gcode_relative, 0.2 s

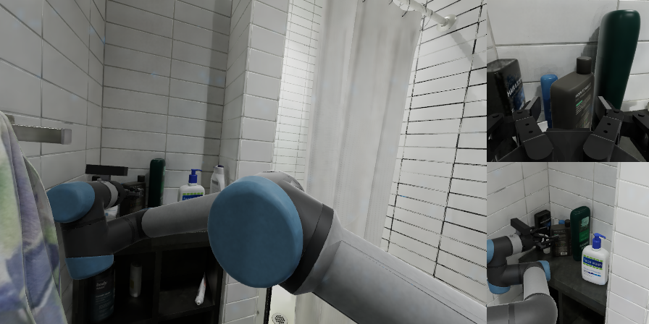R 775 503 407, 92 -35 -17, -36 -93 0, 67. Camera 24 518 591, 85 -53 -8, -52 -85 9

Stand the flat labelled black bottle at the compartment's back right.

G91 G1 X5.5 Y-2.4 Z-0.8 A-0.3 B0.0 C-0.2 S67.4
